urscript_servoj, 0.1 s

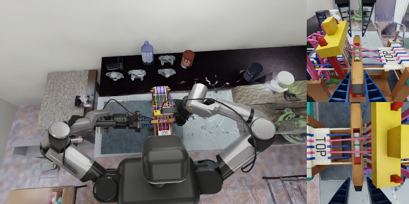R joints -117 -81 87 -119 57 -72 62, 304 -121 193, -2 26 -96, 100 1 -1, 28. L joints 70 144 51 -120 43 -40 57, 302 5 171, 1 -97 -26, -100 -1 1, 20. Camera 21 -1 1133, 39 -1 -92, -6 -100 -2
servoj([-2.0363, -1.4071, 1.5253, -2.0702, 1.0031, -1.2518, 1.0738]) # right
rq_move(185) # right
servoj([1.2211, 2.5162, 0.8909, -2.0904, 0.7533, -0.6964, 1.0030]) # left
rq_move(205) # left

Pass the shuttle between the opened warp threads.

servoj([-2.0074, -1.4906, 1.5043, -2.0367, 0.9217, -1.2372, 0.9637]) # right
rq_move(187) # right
servoj([1.2137, 2.4892, 0.8647, -2.0805, 0.7158, -0.7293, 0.9830]) # left
rq_move(255) # left
